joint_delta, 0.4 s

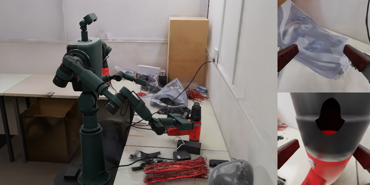R joints -31 67 149 52 -80 -41 -7, 690 -200 124, 84 51 -18, 52 -86 0, 86. L joints -53 -97 107 -141 23 36 -25, 409 412 122, 94 -1 -34, 9 -95 30, 86. Camera 519 -1713 847, -10 93 -34, 99 10 0

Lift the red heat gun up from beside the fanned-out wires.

R502494498497487500516459 L497499503497503505501500
